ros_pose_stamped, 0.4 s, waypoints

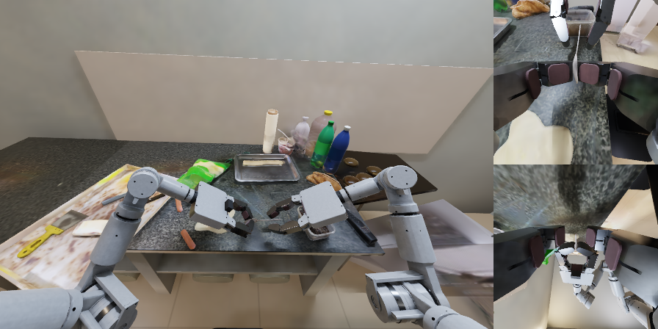R 488 -123 74, 1 82 -57, -100 1 0, 44. L 486 -53 65, 8 -79 -61, -100 -9 -1, 4. Base. Camera 61 1 691, 80 -2 -60, 0 -100 4
right_pose: {position: {x: 0.4875, y: -0.1230, z: 0.0742}, orientation: {x: -0.626, y: 0.629, z: 0.324, w: 0.328}}
right_gripper: {position: 0.0440}
left_pose: {position: {x: 0.4860, y: -0.0532, z: 0.0653}, orientation: {x: 0.663, y: -0.605, z: 0.329, w: 0.295}}
left_gripper: {position: 0.0043}
base: {forward: 0.0000, left: 0.0000, turn_left: 0.000}

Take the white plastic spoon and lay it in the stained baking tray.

right_pose: {position: {x: 0.4876, y: -0.1230, z: 0.0742}, orientation: {x: -0.626, y: 0.629, z: 0.324, w: 0.328}}
right_gripper: {position: 0.1009}
left_pose: {position: {x: 0.4860, y: -0.0532, z: 0.0653}, orientation: {x: 0.662, y: -0.605, z: 0.329, w: 0.296}}
left_gripper: {position: 0.0035}
